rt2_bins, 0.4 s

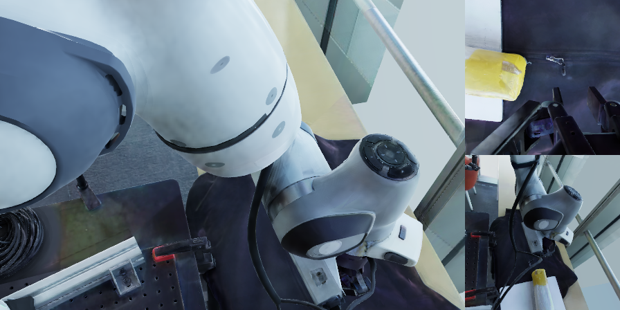R 553 24 137, 0 0 -100, -18 98 0, 33. Camera 321 -222 867, 13 59 -80, 98 -21 0

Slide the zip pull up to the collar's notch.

0 129 128 105 128 128 130 160
